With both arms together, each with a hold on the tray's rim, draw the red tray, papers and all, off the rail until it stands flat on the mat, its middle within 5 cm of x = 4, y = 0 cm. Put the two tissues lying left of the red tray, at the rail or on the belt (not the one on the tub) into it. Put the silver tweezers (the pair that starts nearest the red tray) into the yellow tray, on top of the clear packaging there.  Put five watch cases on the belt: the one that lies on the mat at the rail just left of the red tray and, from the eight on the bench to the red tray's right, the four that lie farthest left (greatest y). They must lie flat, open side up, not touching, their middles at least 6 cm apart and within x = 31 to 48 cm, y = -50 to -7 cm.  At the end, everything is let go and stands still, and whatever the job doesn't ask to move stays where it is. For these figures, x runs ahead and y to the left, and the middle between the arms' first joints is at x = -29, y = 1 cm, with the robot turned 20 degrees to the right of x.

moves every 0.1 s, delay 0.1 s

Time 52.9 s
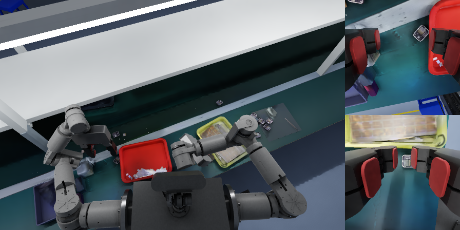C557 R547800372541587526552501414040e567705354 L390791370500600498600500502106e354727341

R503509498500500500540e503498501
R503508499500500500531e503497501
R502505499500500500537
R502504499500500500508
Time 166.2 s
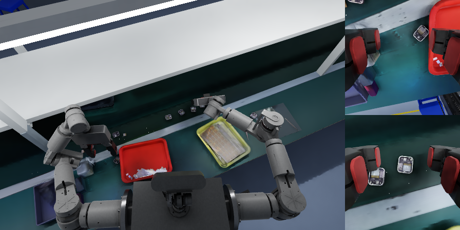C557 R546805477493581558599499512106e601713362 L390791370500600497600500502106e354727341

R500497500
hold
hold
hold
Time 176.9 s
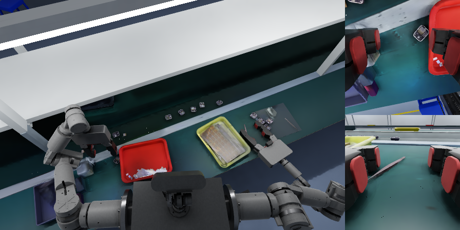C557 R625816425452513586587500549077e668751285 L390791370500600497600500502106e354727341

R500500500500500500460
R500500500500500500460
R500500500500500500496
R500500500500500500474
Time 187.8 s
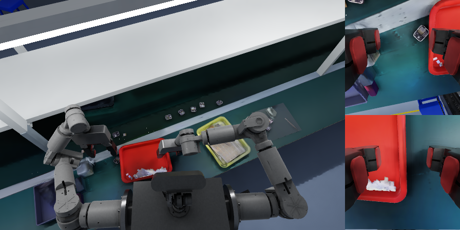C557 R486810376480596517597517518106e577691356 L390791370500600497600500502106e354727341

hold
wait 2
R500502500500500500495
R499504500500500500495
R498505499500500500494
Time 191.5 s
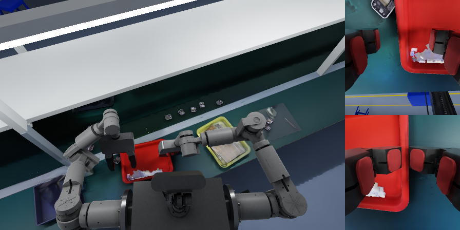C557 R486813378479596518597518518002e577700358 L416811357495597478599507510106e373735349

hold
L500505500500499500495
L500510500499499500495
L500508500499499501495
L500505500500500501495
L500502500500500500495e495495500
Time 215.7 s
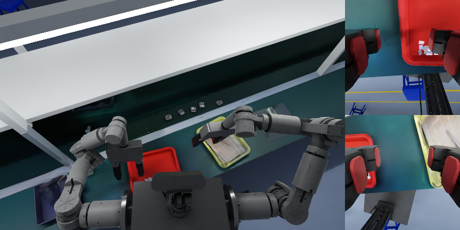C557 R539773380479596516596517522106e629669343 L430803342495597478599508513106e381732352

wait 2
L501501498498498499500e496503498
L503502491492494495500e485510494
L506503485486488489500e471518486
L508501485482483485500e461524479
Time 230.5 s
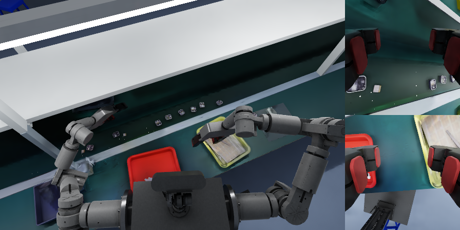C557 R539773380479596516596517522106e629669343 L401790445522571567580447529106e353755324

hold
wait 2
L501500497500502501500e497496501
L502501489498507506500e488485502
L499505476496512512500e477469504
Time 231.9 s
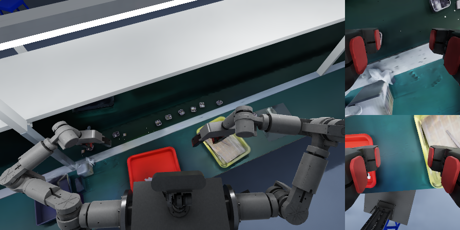C557 R539773380479596516596517522106e629669343 L371806388503598522600497500106e327712312

L477504459492500503500e493481483
L491501485497500501500e498493494
L499500497
hold
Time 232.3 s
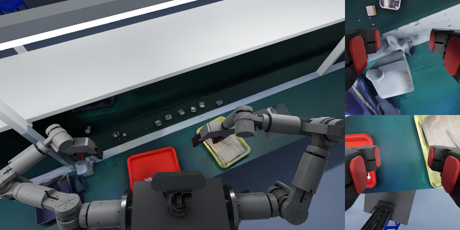C557 R539773380479596516596517522106e629669343 L363808372499599511600501500106e324704305

hold
hold
L500504501
L500508500
L500509500
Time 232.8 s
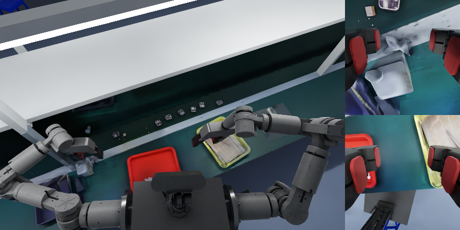C557 R539773380479596516596517522106e629669343 L364809373500599512600500499106e324704305

L500509500e500513502
L500509500e500515501
L499511499
L504506500
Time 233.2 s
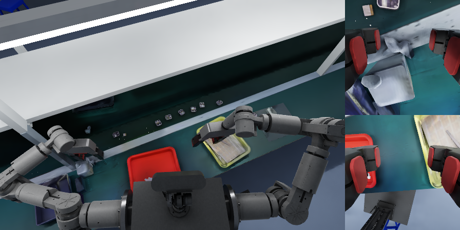C557 R539773380479596516596517522106e629669343 L364813373500599512600501499106e324708306

L509501500498500500500
L511501499e508513516
L513500500498500500500
L512500499497499500500
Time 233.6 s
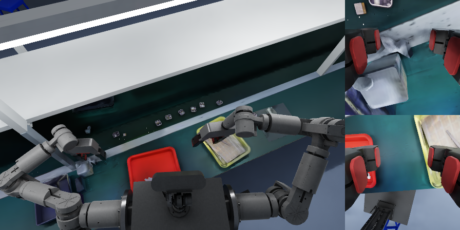C557 R539773380479596516596517522106e629669343 L367814373500600509600500499106e326712310

L512500499
L511500499498500500500
L511500499
L512500499498502500500
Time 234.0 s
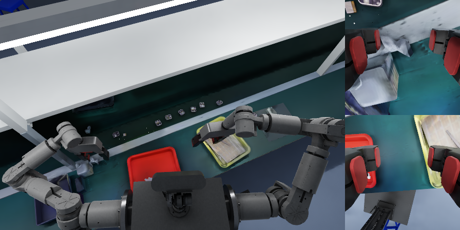C557 R539773380479596516596517522106e629669343 L372814373500600506600500500106e329715315

L511500497497504500500e509511513
L511500496497506500500e509511512
L511500496498506500500
L511500496498505500500
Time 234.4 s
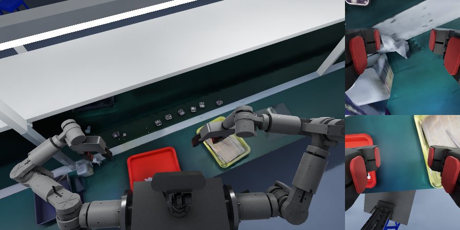C557 R539773380479596516596517522106e629669343 L377814372500600503600500493106e332718320

L511500496498505501500
L511500495498505501500
L511499495498505500500
L511500495498505500500e510511509
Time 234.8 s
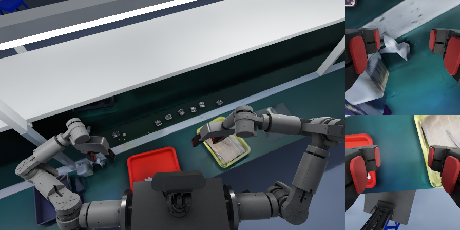C557 R539773380479596516596517522106e629669343 L382814370500600500599500486106e335720325

L511500495498505500500e511513510
L510500494498506500500
L511500494498506501500
L511500494497505501500
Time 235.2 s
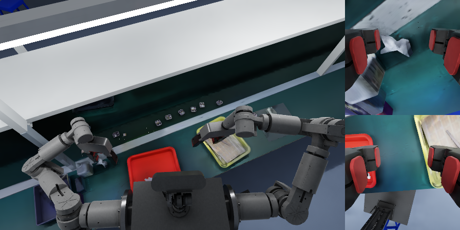C557 R539773380479596516596517522106e629669343 L386814368499600497598500478106e339723328

L510500494498505500500
L510500494498505500500e511510508
L509500493498505501500e513512509
L505500495499503501500
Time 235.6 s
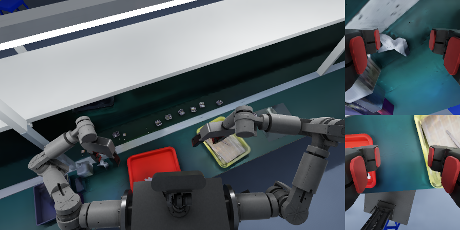C557 R539773380479596516596517522106e629669343 L390814366498600493596500471106e343725332

L505500496499503500500
L507500495498504500500
L506500496498503501500
L501497499
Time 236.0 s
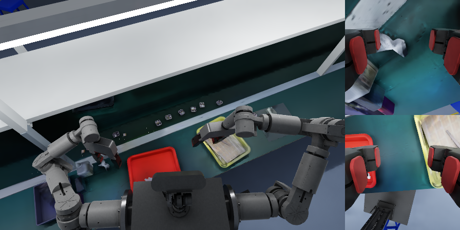C557 R539773380479596516596517522106e629669343 L393814364497600492594500466106e346727335

L496494501e501504500
L496489501e501502500
L497485501
L499485500
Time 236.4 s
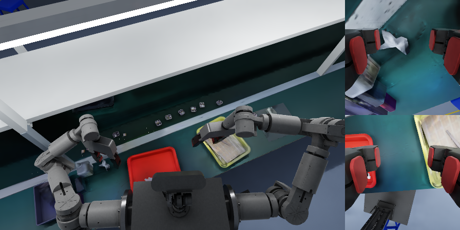C557 R539773380479596516596517522106e629669343 L392810364496599491594500465106e347727336

L500486500
L500492500
L500498500
hold
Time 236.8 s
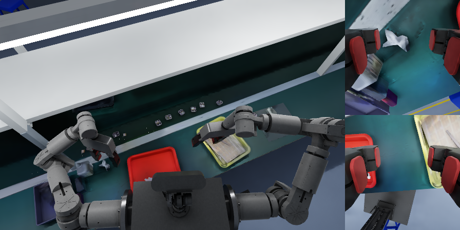C557 R539773380479596516596517522106e629669343 L392806364496600491594500465106e347724337

hold
L498500503501499500500e498501499
L492503512504495502500e499503498
L484505525508489505500e501507499
L478506535511485507500e502510500
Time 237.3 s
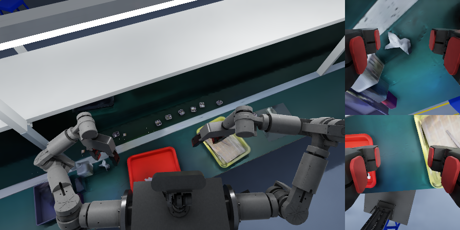C557 R539773380479596516596517522106e629669343 L389807368495600495595504470106e347725336

L473504542514482508500e503512499
L470500547517479508500e503513498
L469496547519478507500e503515498
L469492546520478505500e502515497
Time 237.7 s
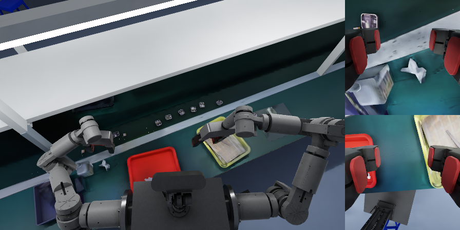C557 R539773380479596516596517522106e629669343 L377807386481597513598519501106e349730336

L471488543519480504500e502514497
L475486536518482503500e503513498
L480486529516484502500e503511498
L485489521512488501500e502508498
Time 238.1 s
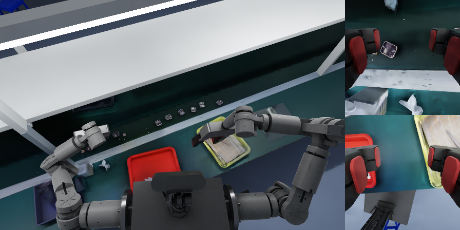C557 R539773380479596516596517522106e629669343 L365802402469590531592520534106e350735335

L491493512507494500500e501505498
L496497504503498500500e500502499
hold
hold
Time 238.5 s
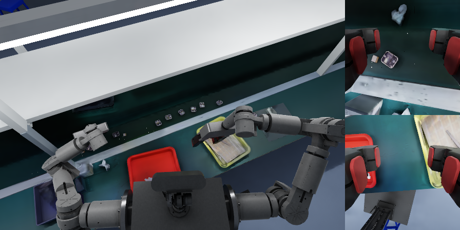C557 R539773380479596516596517522106e629669343 L362800406465586537589517543106e350738335

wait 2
L500501501e501501501
L498503505501498500500e502504500
L497506509503496500500e503508498
L494510513505495500500e503513496
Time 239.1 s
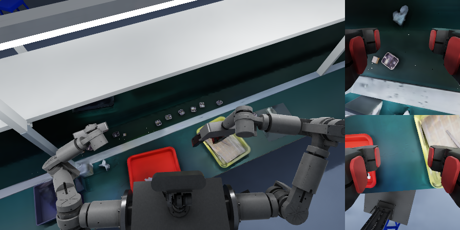C557 R539773380479596516596517522106e629669343 L361801407464586537587517545106e351739334

L491512516507494500500e504518494
L489513518508493501500e506521493
L486515520509492502500e507523492
L484515520510492503500e508525489
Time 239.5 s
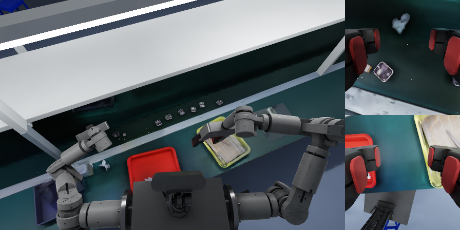C557 R539773380479596516596517522106e629669343 L356806414459581542582513555106e353746332

L483514519510493503500e508527487
L482513517511493504500e509528484
L481512515512494506500e509529481
L482509513512495506500e509528480
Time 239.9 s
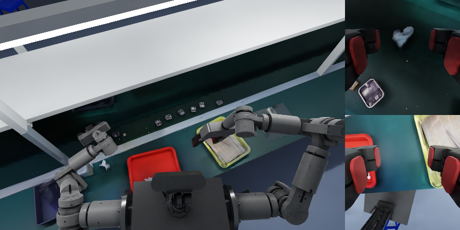C557 R539773380479596516596517522106e629669343 L349811422449571549575508565106e356758326

L483506510512496507500e509528477
L487503507512497508500e510526476
L491502504511499508500e509525475
L496500502510501508500e509523474
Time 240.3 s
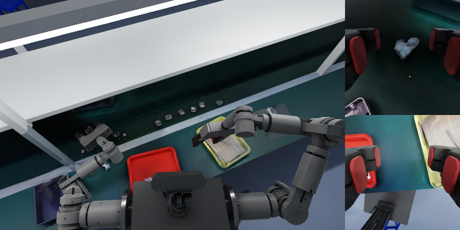C557 R539773380479596516596517522106e629669343 L342813426439555557571505570106e361769317

L499497500510502508500e508521474
L503496499509502508500e508518475
L506495498508503508500e508515478
L509496497507504507500e507513478
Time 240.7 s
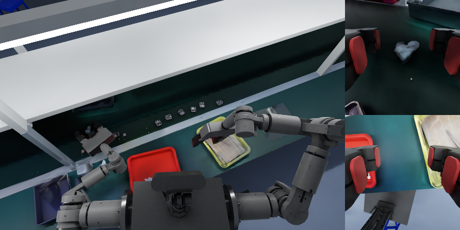C557 R539773380479596516596517522106e629669343 L342812426435539566572504569106e365777307

L510495497506504505500e506511481
L510496497504503504500e505508486
L508498498503502503500e505505491
L504499499e503503494
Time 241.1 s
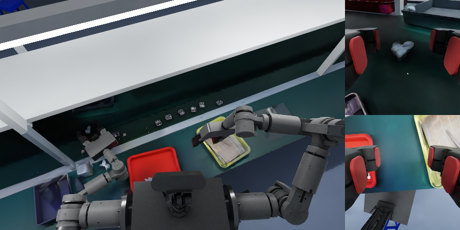C557 R539773380479596516596517522106e629669343 L346811425436529571575505566106e367781300

Le501501497
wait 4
L500501500
L499502500500500501500
L498501500
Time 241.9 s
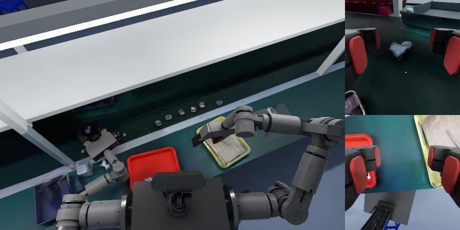C557 R539773380479596516596517522106e629669343 L347811425436528572576505565106e368782299

L498501500
L499502500
L499502500e502503494
L498502500e502503493
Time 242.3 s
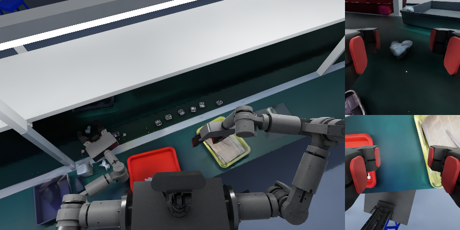C557 R539773380479596516596517522106e629669343 L347811425436528572576505565106e368782299

L498502500
L499502500
L498502499
L498502500
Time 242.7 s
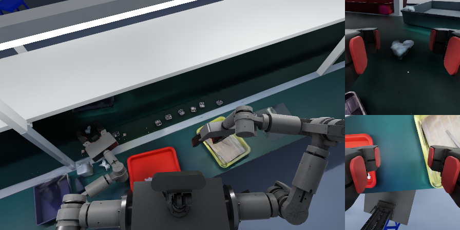C557 R539773380479596516596517522106e629669343 L346812425436528572576505565106e368783297

L499502500
L499503500
L499502500
L499502500
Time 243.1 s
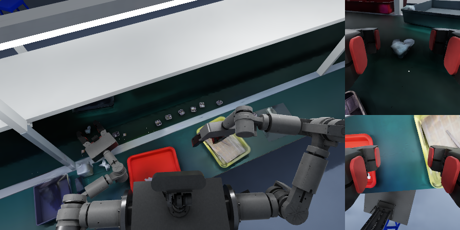C557 R539773380479596516596517522106e629669343 L345813425436528572576505565106e368782297

L499503500500501501500
L499503500
L498502499
L499502500
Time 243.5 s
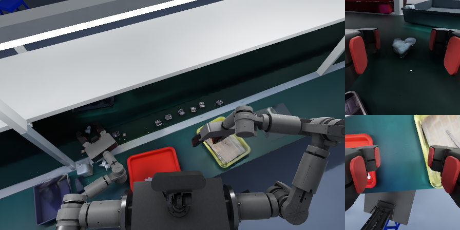C557 R539773380479596516596517522106e629669343 L345814425437527572576506564106e367782296

L499502500
L500502500
L500502500
L500503500
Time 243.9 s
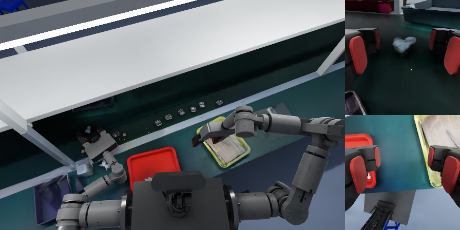C557 R539773380479596516596517522106e629669343 L345814425437527572576506564106e367782296

L500503500
L500503500
L500500500
L500500500
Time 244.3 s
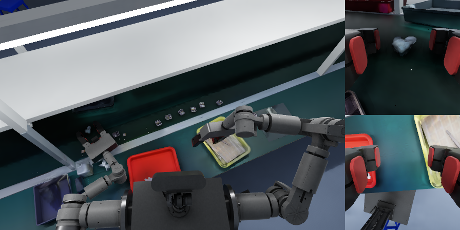C557 R539773380479596516596517522106e629669343 L344815425437527573576505565106e367782296

hold
hold
hold
L499500500500500500495
L498499501500500500495
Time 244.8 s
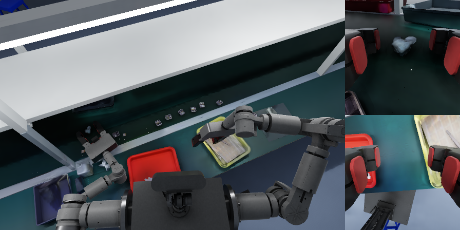C557 R539773380479596516596517522106e629669343 L345815425437527573576505564099e367782296

L498500501500500500489
L498500501500500500489
L499500501500500500489
L500501500500500500489
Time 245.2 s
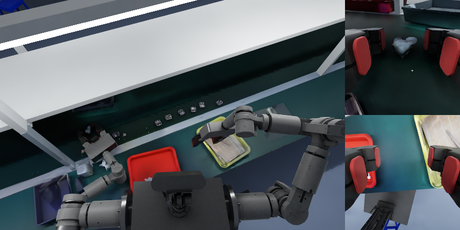C557 R539773380479596516596517522106e629669343 L344815425437527573576505565070e367782296

L500500500500500500489
L500500500500500500489
L500501500500500500489
L499501500500500500489
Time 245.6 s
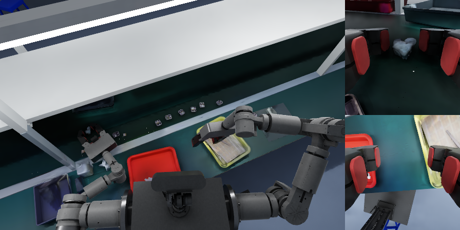C557 R539773380479596516596517522106e629669343 L343815425436527572576505565047e367782296

L500500500500500500489
L500500500500500500489
L500500500500500500492
L500500500500500500496
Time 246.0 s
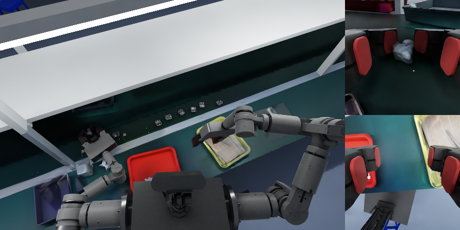C557 R539773380479596516596517522106e629669343 L343815425436527572576505565009e367782296

L500497500
L500494500
L500486500500500500505
L500479500
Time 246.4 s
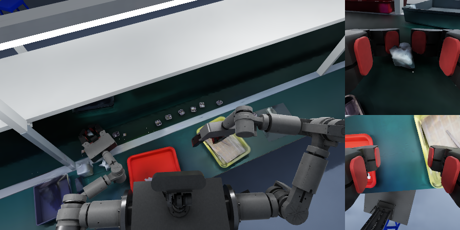C557 R539773380479596516596517522106e629669343 L344814425437527572576505564003e366782296

L499477500
L499476500
L500487500
L500497500
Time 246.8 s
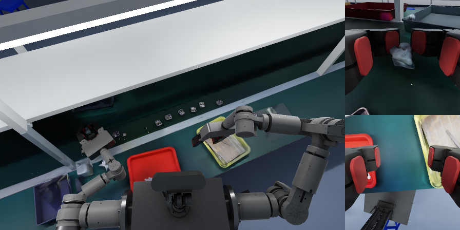C557 R539773380479596516596517522106e629669343 L343804425437527573576505564003e365781297

hold
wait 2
L503501499e501501498
L512502499501503501500e501503492
L525502497502508503500e500505483
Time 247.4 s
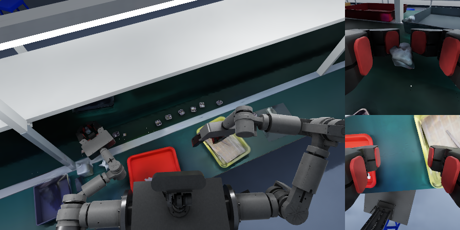C557 R539773380479596516596517522106e629669343 L344804425437527573577506564003e365781297

L539503494502511504500e500507475
L552504489503514504500e503508470
L565505484503517505500e502507463
L575504477503519505500e503506460
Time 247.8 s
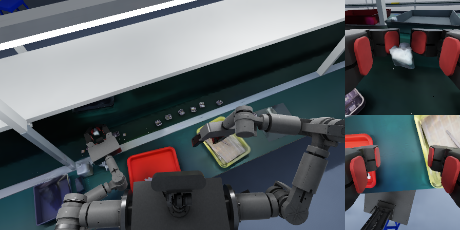C557 R539773380479596516596517522106e629669343 L363805423450521584586509549003e366784286

L583502469503520503500e503503456
L592501459503521502500e503501453
L597497451503522502500e503497452
L595493446502522501500e502494452
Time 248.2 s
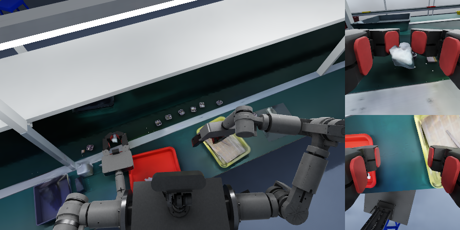C557 R539773380479596516596517522106e629669343 L400806410477515596597512522003e369785268

L591489442502521500500e502491454
L585486439502520500500e502489458
L577484441502518499500e502487462
L565483445501515499500e503488467
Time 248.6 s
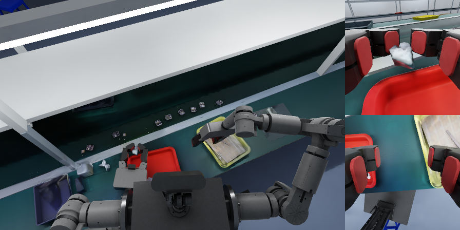C557 R539773380479596516596517522106e629669343 L439801387507512599599512492003e370781249

L552484454501512499500e503489474
L537486466501508499500e502491481
L521492480501505499500e502495489
L507497492e500497495
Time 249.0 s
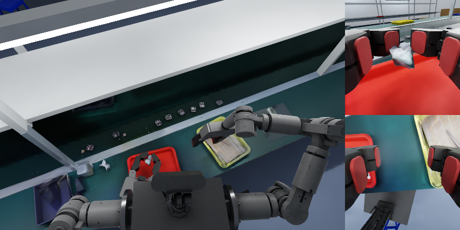C557 R539773380479596516596517522106e629669343 L460795370523510597597510476003e372777239

L501499498
hold
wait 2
L505513499495499501500e511499491
L515539495486499501500e531496475
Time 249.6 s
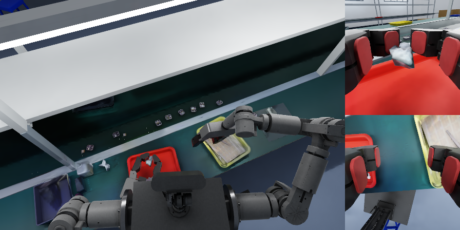C557 R539773380479596516596517522106e629669343 L461796369523511597596510476003e374776237

L524554490481499500500e543492466
L522544489484500499500e538492472
L510518495493500499500e518495488
L502504499
